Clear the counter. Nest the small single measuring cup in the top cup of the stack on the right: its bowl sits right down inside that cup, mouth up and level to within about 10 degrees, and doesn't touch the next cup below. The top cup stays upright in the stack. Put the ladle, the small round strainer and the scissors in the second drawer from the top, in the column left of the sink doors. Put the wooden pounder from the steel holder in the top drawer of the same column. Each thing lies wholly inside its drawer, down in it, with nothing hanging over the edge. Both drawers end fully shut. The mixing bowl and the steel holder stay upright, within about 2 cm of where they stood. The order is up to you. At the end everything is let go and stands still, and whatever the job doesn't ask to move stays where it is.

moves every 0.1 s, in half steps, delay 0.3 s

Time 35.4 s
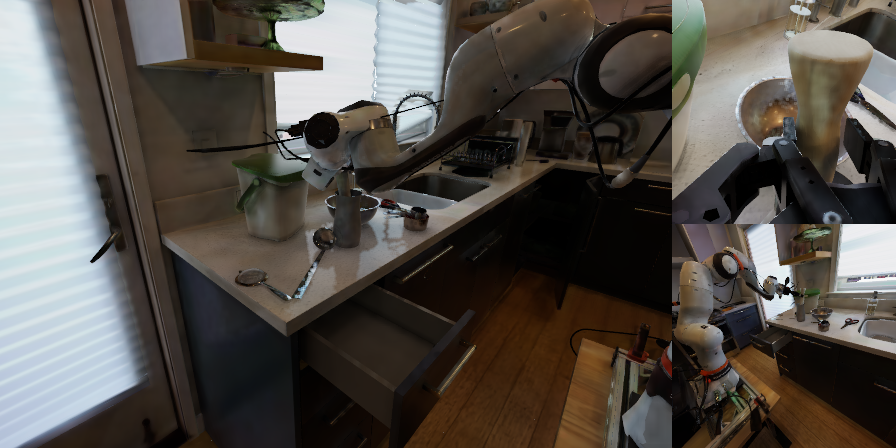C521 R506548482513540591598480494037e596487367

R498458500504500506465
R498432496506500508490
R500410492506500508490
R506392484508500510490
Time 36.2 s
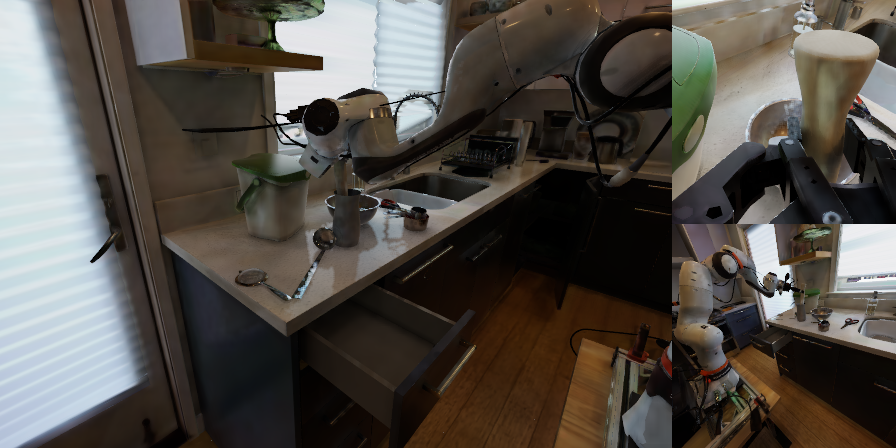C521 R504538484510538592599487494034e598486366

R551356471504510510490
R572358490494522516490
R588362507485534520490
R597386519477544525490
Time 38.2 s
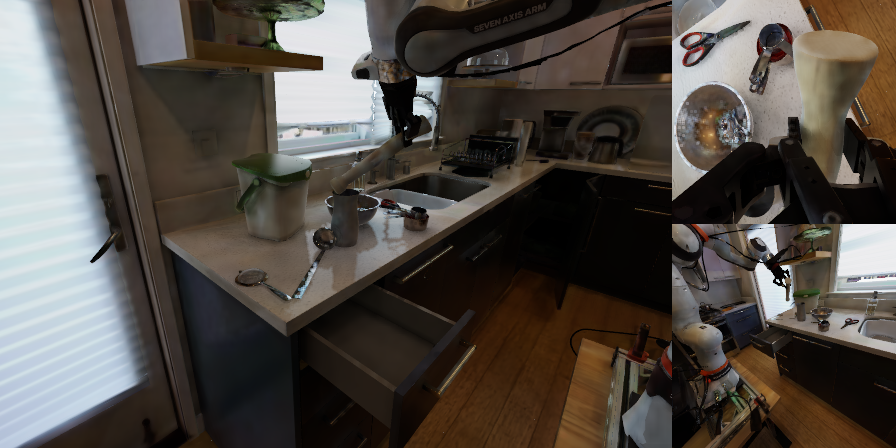C521 R543524448526583549533540414034e627469351

R547626323475554533490
R547626325475558531490
R545624325475560529490
R545626327475560527490
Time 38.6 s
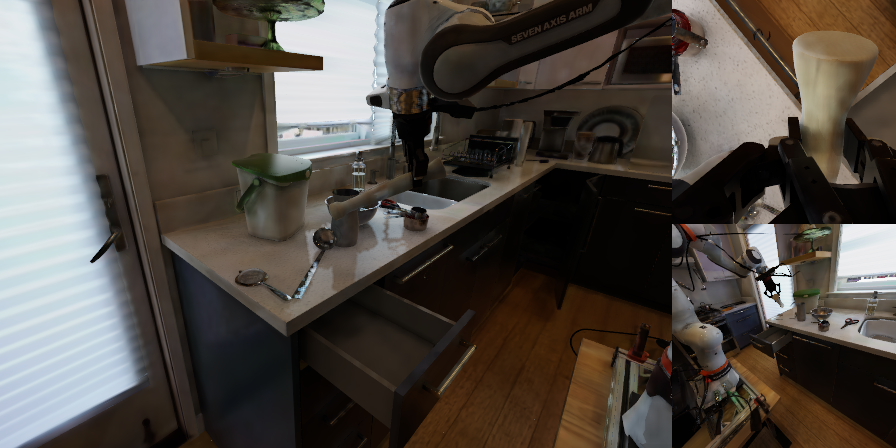C521 R547544426521592533503533406034e636467345

R545626331473562525490
R543628339475560521490
R544630345474560517490
R540630361476554513490
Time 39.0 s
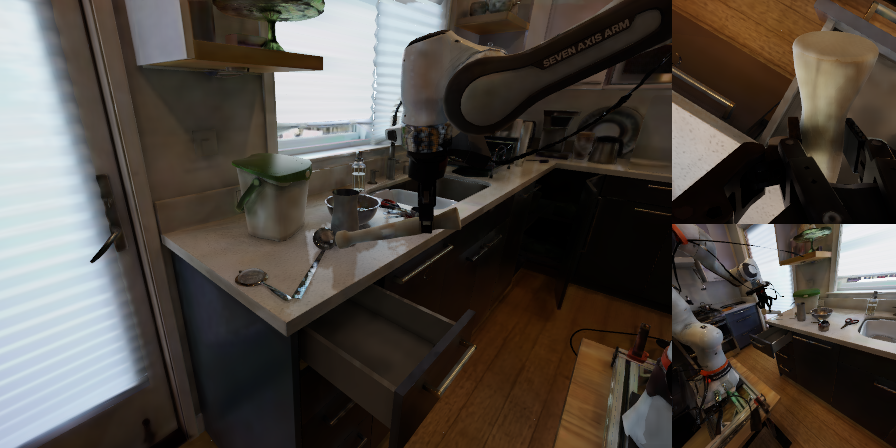C521 R550564404516597516470520407034e642466340

R538632373478550509490
R533612403484536506490
R526596427488526504490
R517560452490514502490
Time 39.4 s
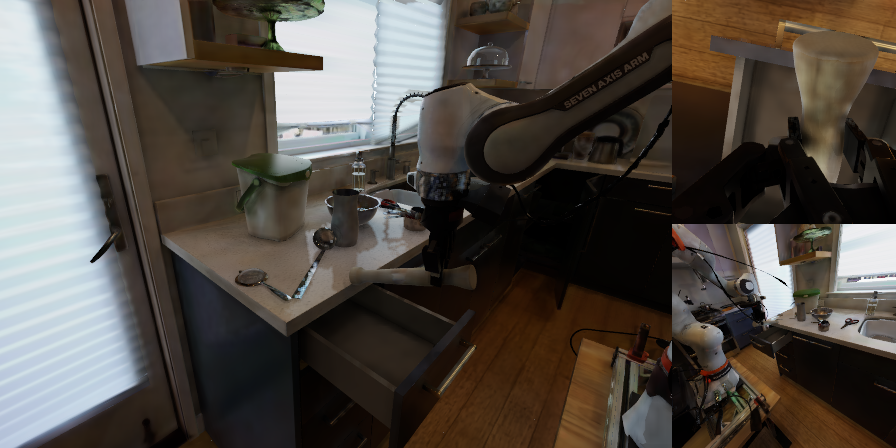C521 R554584385510599501443507418034e645466339

R511532466492508500490
R507510474494504500490
R505500476
R505496476
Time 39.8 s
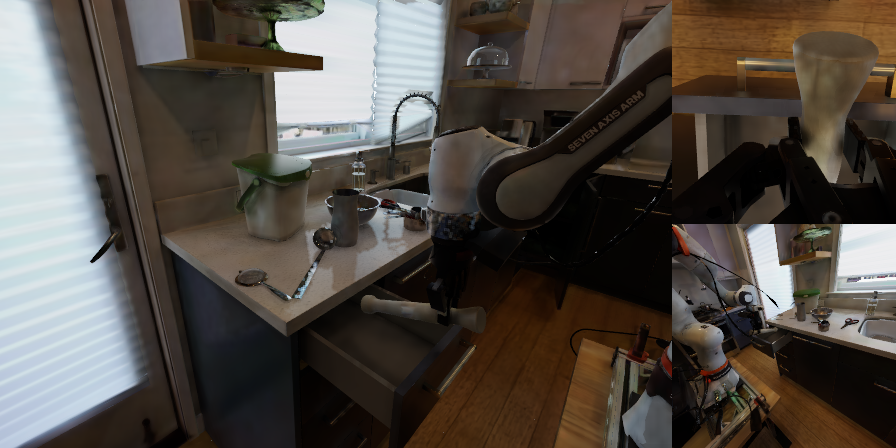C521 R557598377508600495433502426034e642466340

R507496476
R507496478
R510496484
R512496490
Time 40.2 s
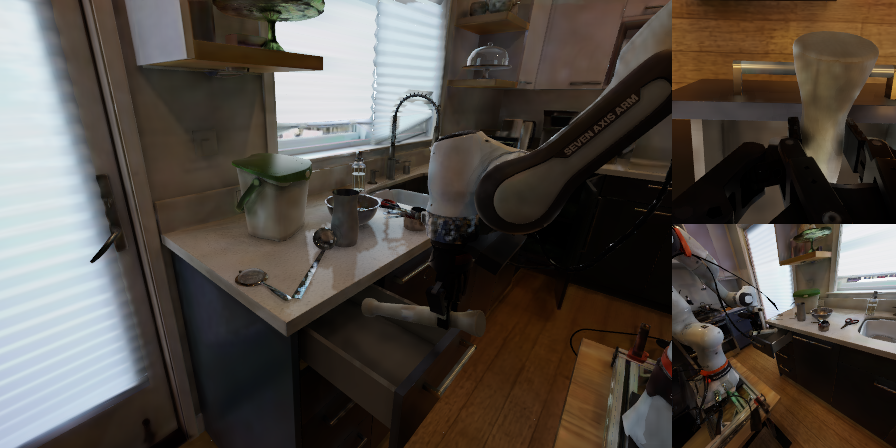C521 R556599376508600494432501427034e641466340

R510494494
R508494498
R506496498
R504498500
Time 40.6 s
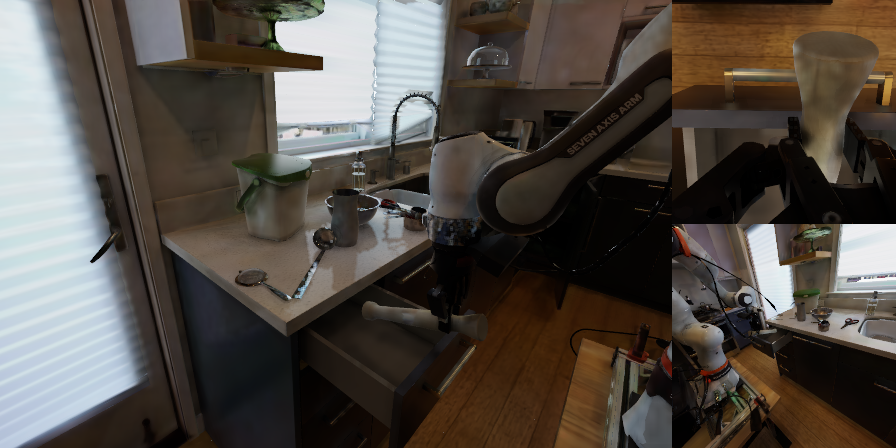C521 R556599374508599493432500427034e642466340

hold
hold
hold
hold
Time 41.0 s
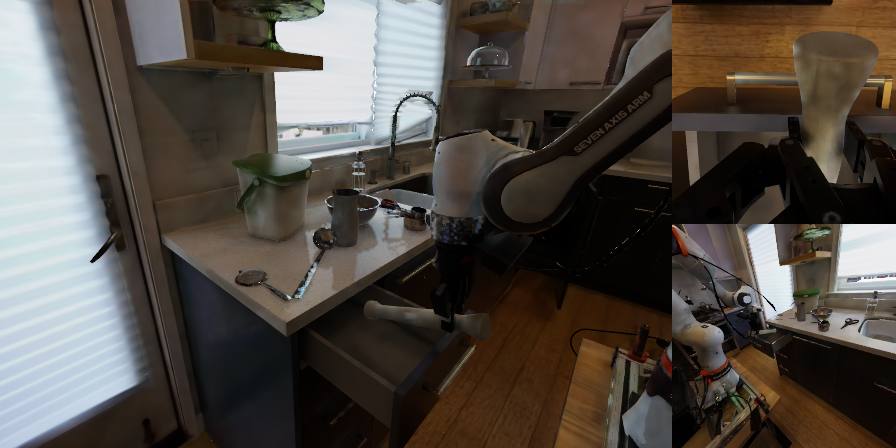C521 R557598374508599493432500427034e643466339

R488508510496500496490
R479514521494500494490
R451506547486500486490
R424498572479500479490
R401504597477500479490
R385516611479502481490
R391556607488500492490
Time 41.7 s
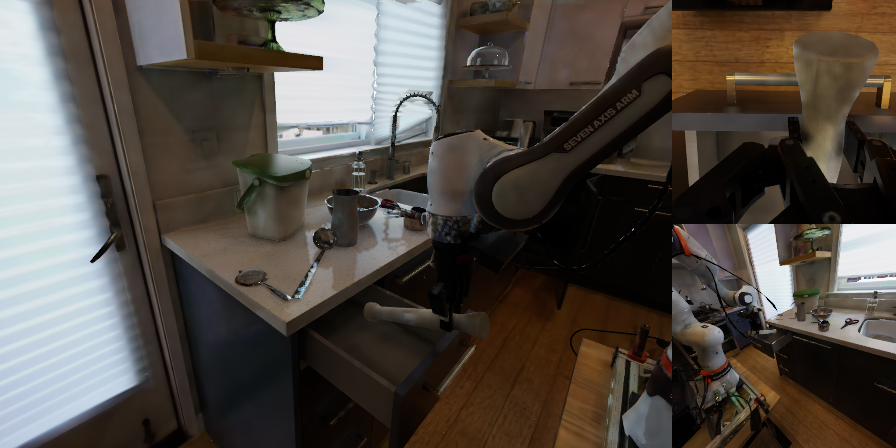C521 R556598375511599490431500427034e639467341

R401588597496500502490
R422624578508500514490
R434644566521500525490
R457646545531500535490
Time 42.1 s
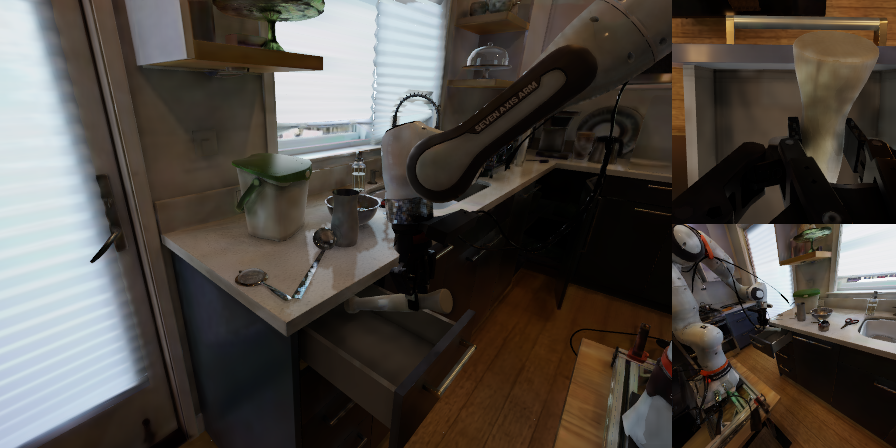C521 R543597388516597483431498428034e623470351

R479640527537498539490
R502616506539496537490
R514592492541496533490
R518568487535498527490
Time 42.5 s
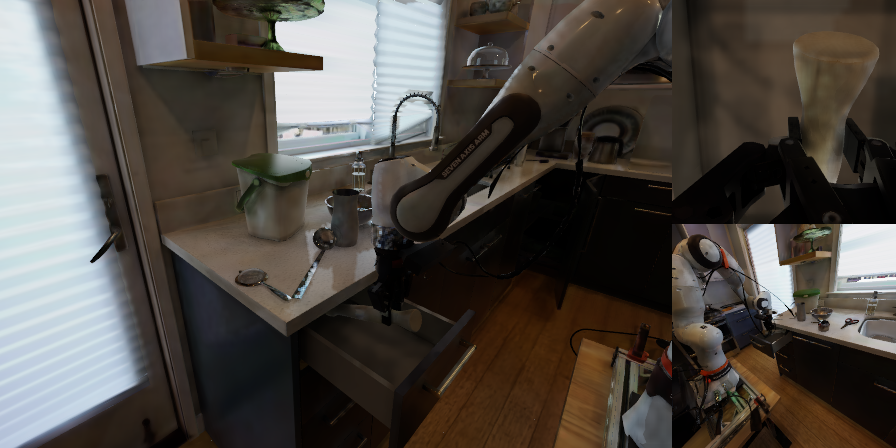C521 R533615397503600492430496429034e611475357

R516552486529500521490
R508546490521500517490
R500548498516500514490
R496538502510500510490
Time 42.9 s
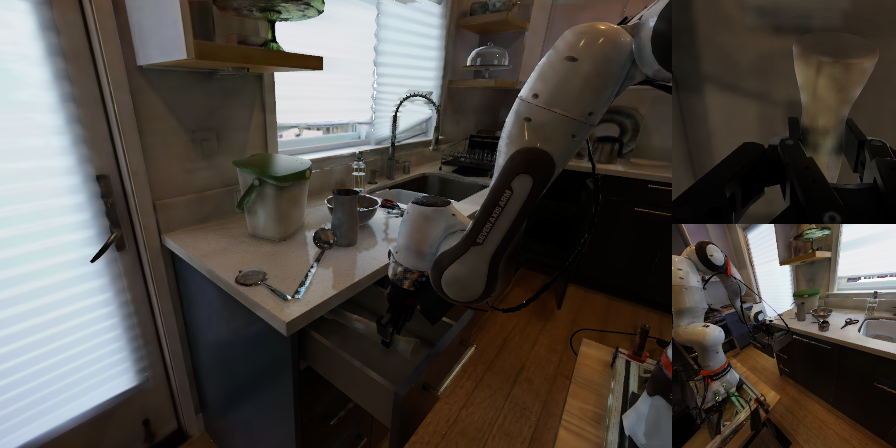C521 R534629396487599510432499427034e605478357

R496528506508500506490
R496518508506500504490
R496510508
R496508506
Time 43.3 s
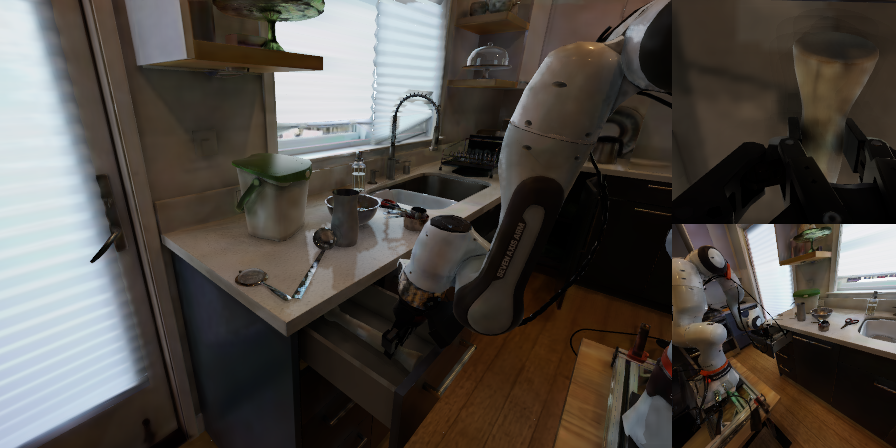C521 R535634394482597517431500427034e599481353

R496508506
R498508504
R500508502
R500506500
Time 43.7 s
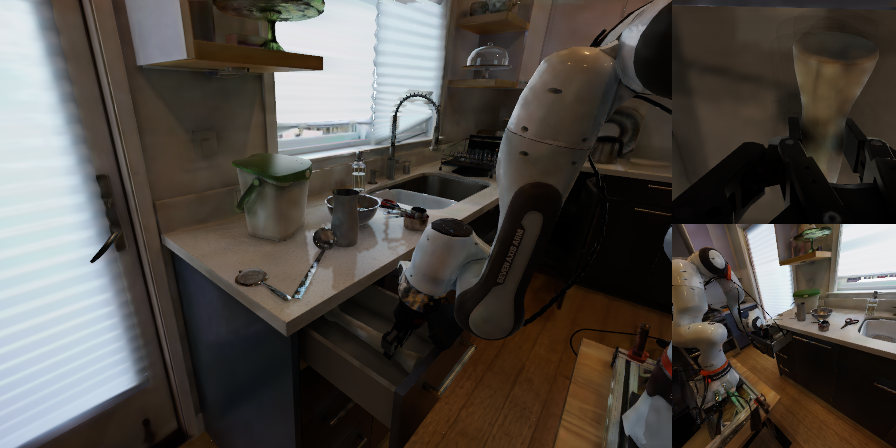C521 R535635395481596519431500427034e597482353

R498502500
hold
hold
hold
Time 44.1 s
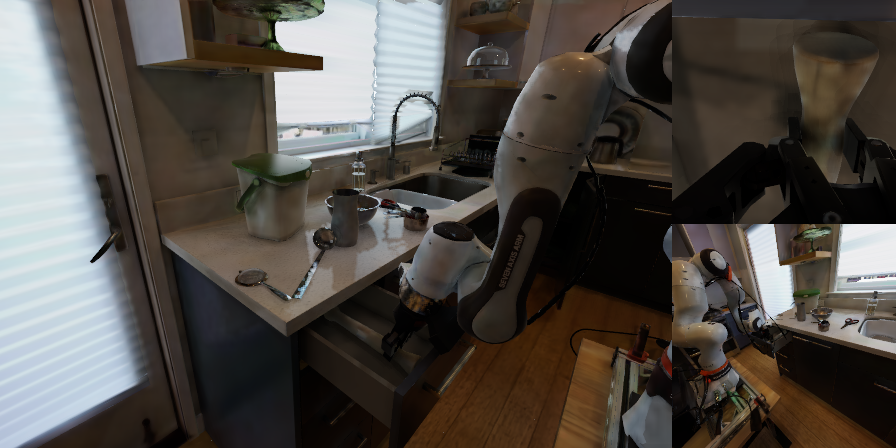C521 R535636395480596519431501427034e596483353

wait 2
R500496500498500500515
R500496500498500500515
R508472494496504500515
R514448488494508500510
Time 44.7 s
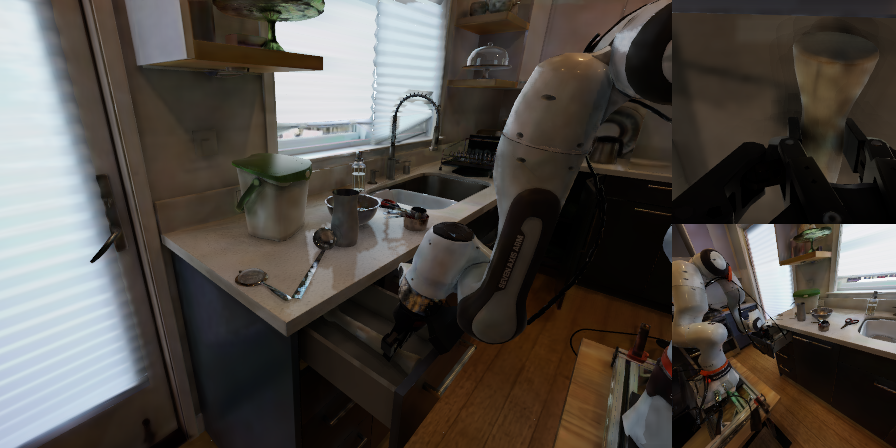C521 R535636395480596520431500427034e596483352

R529404469482528499500
R549368453470548497500
R564350428462572495500
R578346412458586495500
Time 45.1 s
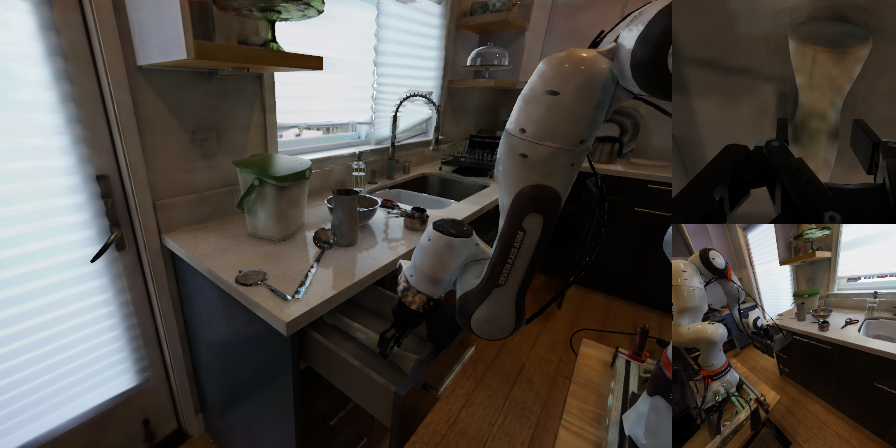C521 R534633396479596519430499429049e599481352

R591372393462596493485
R599400383466602491485
R604444375474606487475
R607474377482608485485
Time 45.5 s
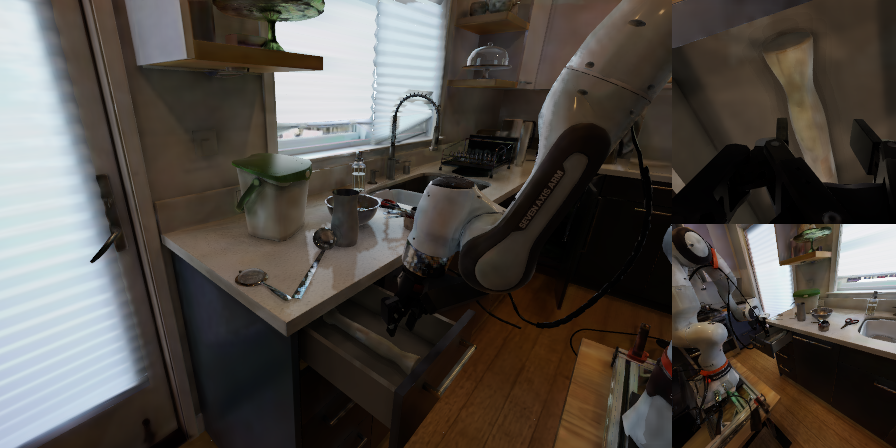C521 R538614390486598511409492459048e620471350

R609514385487608482471
R609542391491610482480
R597572407493600482478
R588592419494592484485
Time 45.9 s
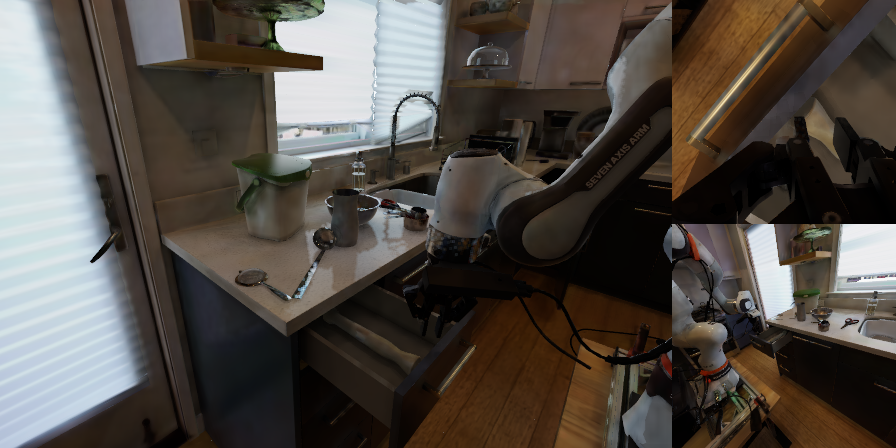C521 R550605374495600502401494513023e640466346

R553588450494564490495
R523580479496542494500
R500560500496522498500
R488544512496514500500
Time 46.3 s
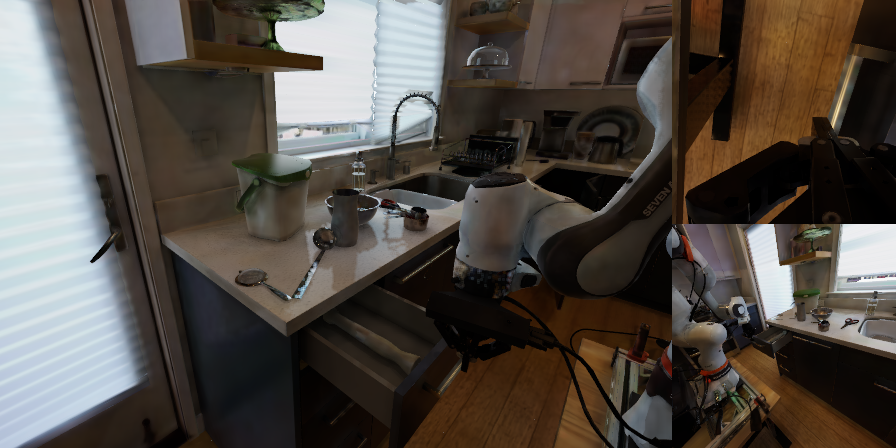C521 R563615359504600501421503561000e641466343

R480528515498508500500
R474518517498506502500
R471512519498504504500
R471512523500502506500
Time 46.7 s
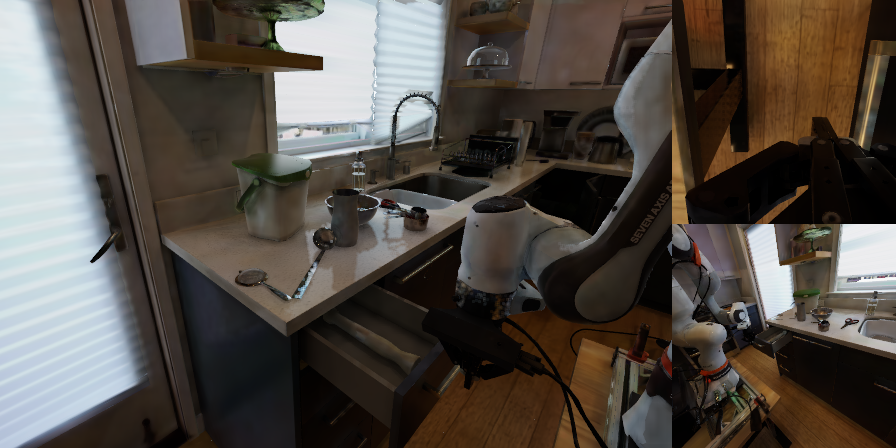C521 R563621360504600500426503567000e633467344

R451512543502502514500
R428512564505500522500
R393514597511498532500
R367516622515496538500
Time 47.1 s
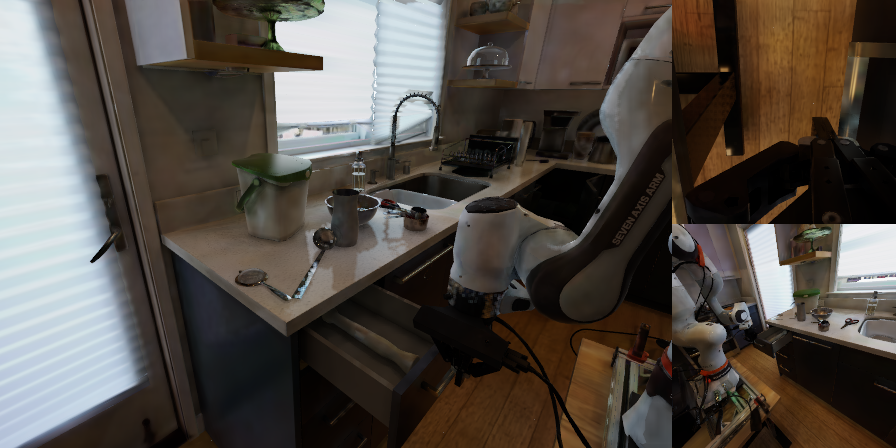C521 R560622363502600501427501568000e629468345

R348516640519496539500
R340518651521494537500
R340520651523494535500
R342522651523492533500
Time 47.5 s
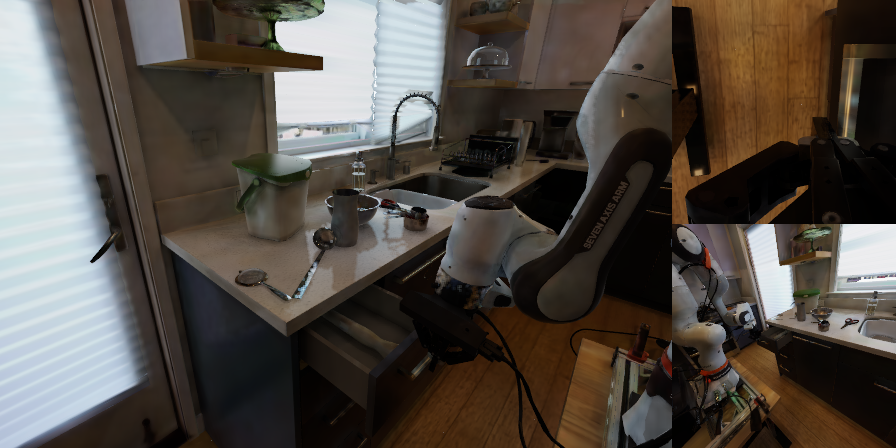C521 R548622373486599505429486569000e622470348

R362522632521492527500
R381520613519494521500
R408520587514494516500
R428520566510494512500
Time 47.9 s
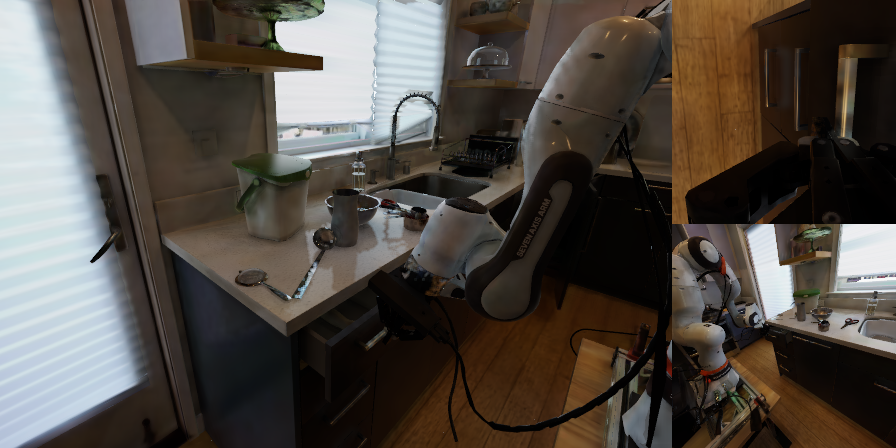C521 R527622392468594515433467566000e608476355

R445518552508494508500
R453516543508494508500
R467512531506496506500
R477510523504496504500
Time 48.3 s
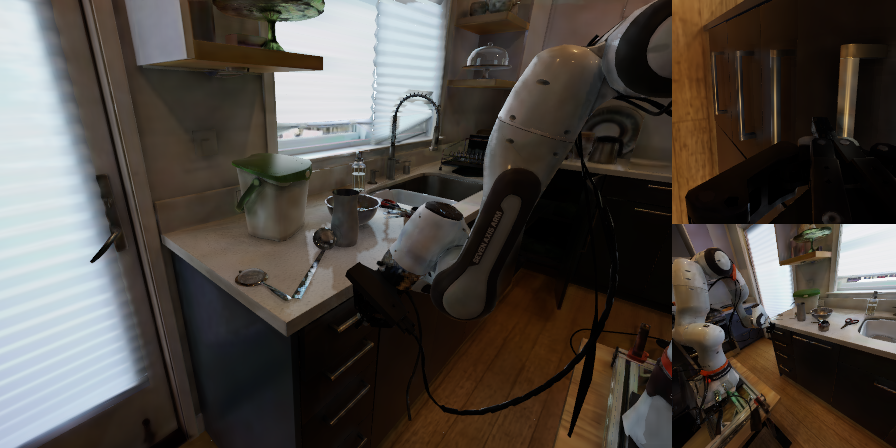C521 R515623404460589520436457563000e599482360

R482508517504496502500
R482504517504496502500
R484502516504496502500
R484500516
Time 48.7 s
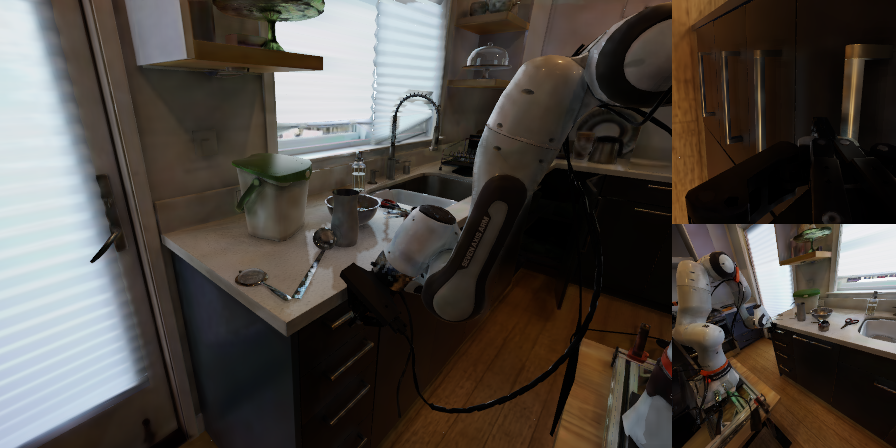C521 R512625407459588522436455562000e596485362

R484498516
R486496514
R486494514
R486494514
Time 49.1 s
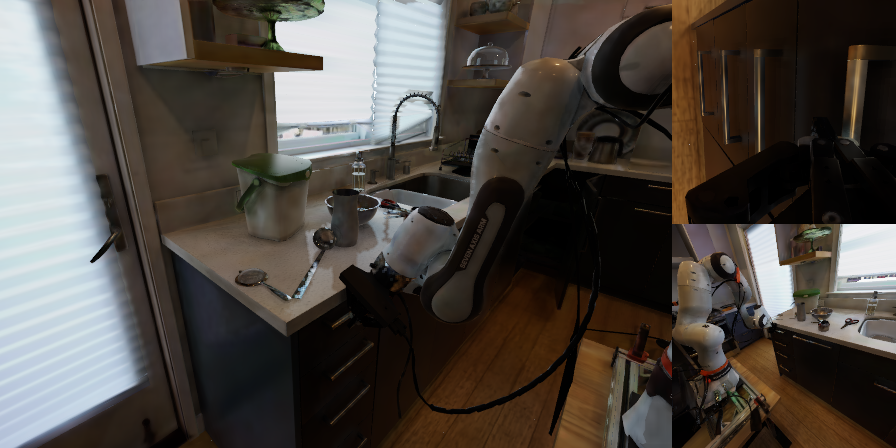C521 R511626407459589522435455561000e595486362

R488492512
R488492512
R488492512
R506492498
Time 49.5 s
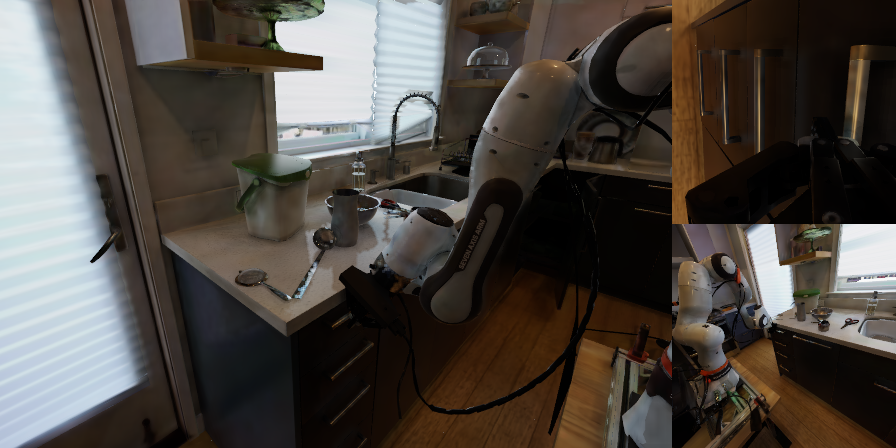C521 R511626407459589521434455561000e595486362

R523492481
R559500450498500498500
R594508421494500494500
R627534390488500484514
R648552372485500480505
R640584372483500478514
R625608380485502476505
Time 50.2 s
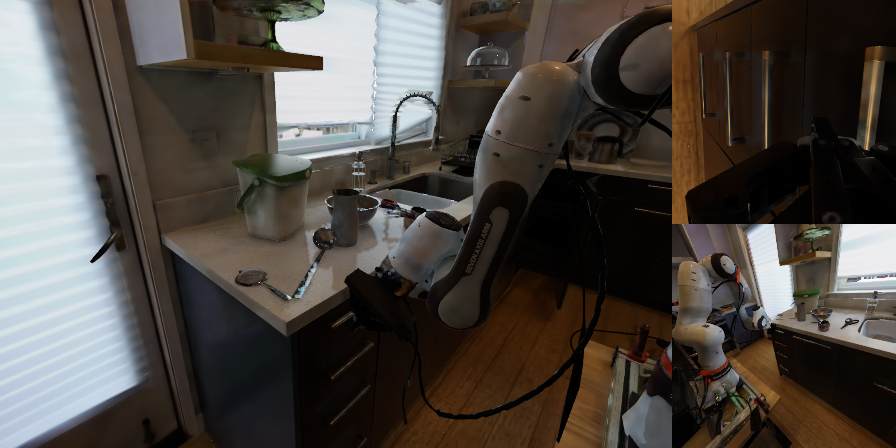C521 R515627404458588521435454560001e595486362

R587630407489502478521
R552646432491504482512
R511630470496504490515
R478610503500504496505
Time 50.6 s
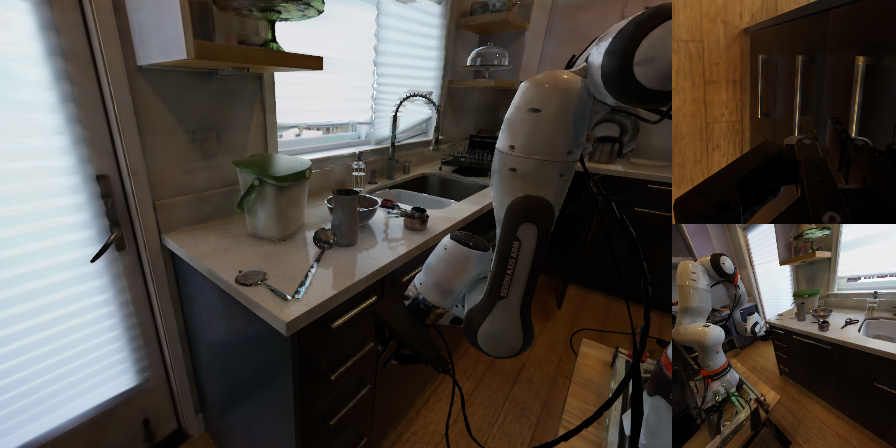C521 R530638388465593514431465563016e594487360

R439568544506504506500
R412534573508504512500
R401508591510502516500
R401492601512502516500
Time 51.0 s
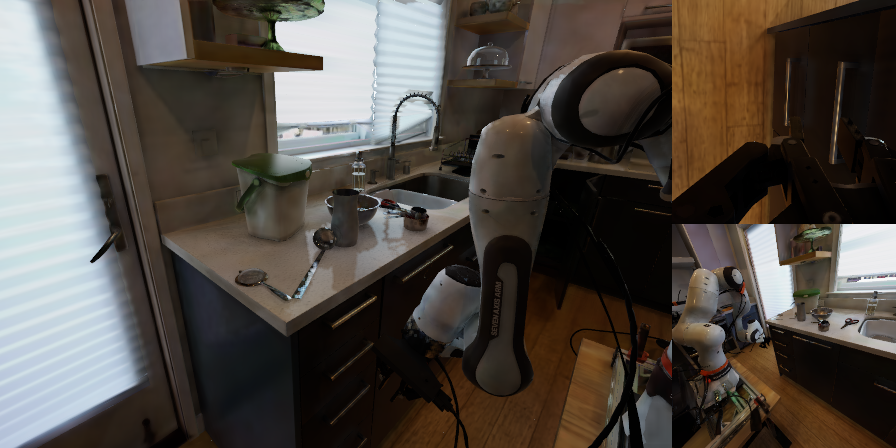C521 R530654384468594512429468563031e583498362

R418502584510500512500
R436516564506500508500
R459540535
R472556517
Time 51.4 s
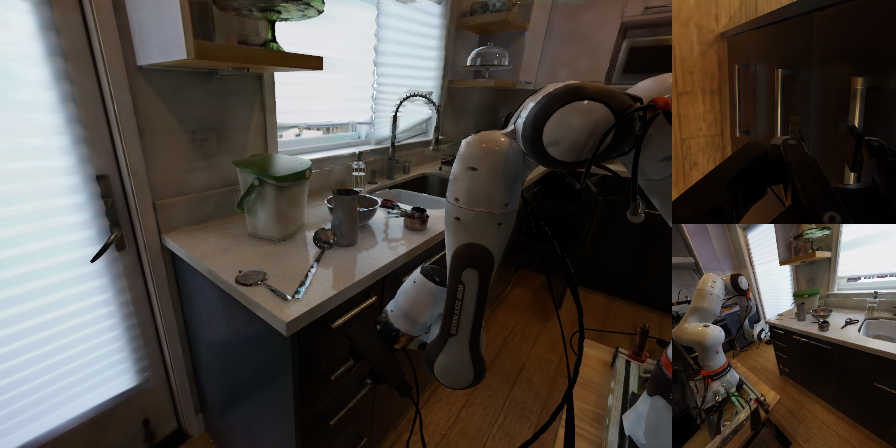C521 R513654398459589519434457562031e579505366

R490552498498498494500
R500542490498496494500
R502526494
R504518494
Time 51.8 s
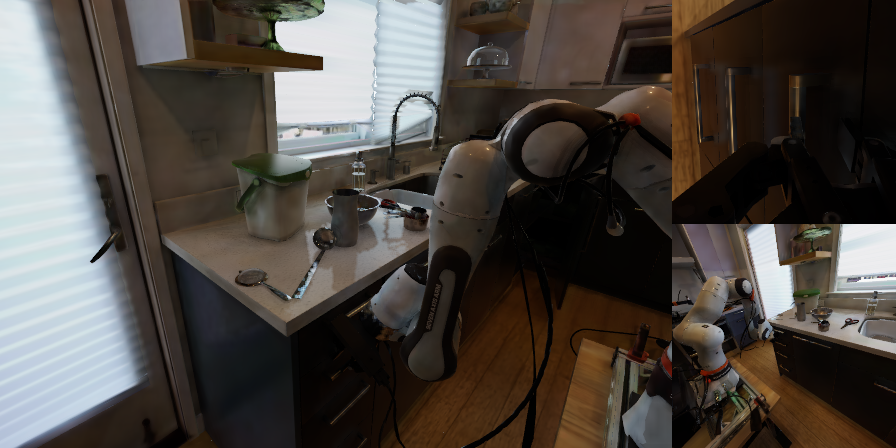C521 R505656406456587522437453561031e577511370

R504512494498498496468
R504510496498498496468
R504510494498498496471
R502504500500500498481
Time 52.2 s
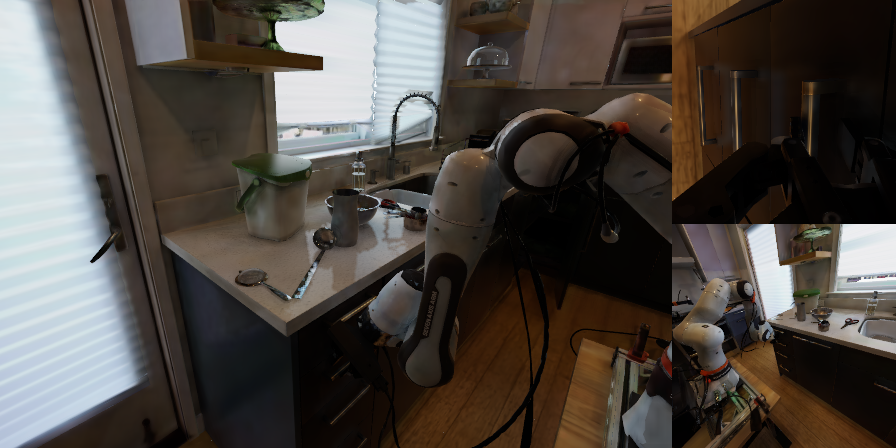C521 R504659406456587521436453561030e576514370

R498500502500500500486
R498500502500500500486
R516500488500500496486
R531500473498500494490
